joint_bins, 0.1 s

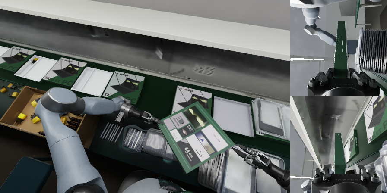R joints -69 -25 -16 104 134 -27 -72, 343 -296 273, 43 89 -13, -1 -15 -99, 60. L joints 145 42 -65 -87 54 -35 -81, 367 60 240, -18 -97 14, 0 -14 -99, 32. Camera 105 75 932, 50 15 -85, 28 -96 0

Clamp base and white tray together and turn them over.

127 131 135 131 132 128 137 149 128 128 128 129 128 128 127 0
